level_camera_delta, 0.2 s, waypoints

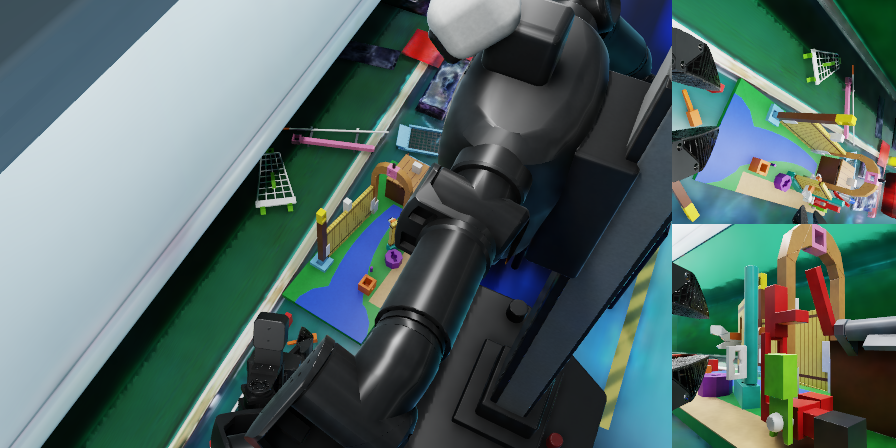R 193 1188 773, -99 -3 -15, -3 100 -1, 31. L -79 1075 502, 13 57 81, 99 -1 -16, 31. Camera 1265, 0 83 56, 100 0 0

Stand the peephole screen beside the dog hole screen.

R505501502500500500501 L500500500500500500499
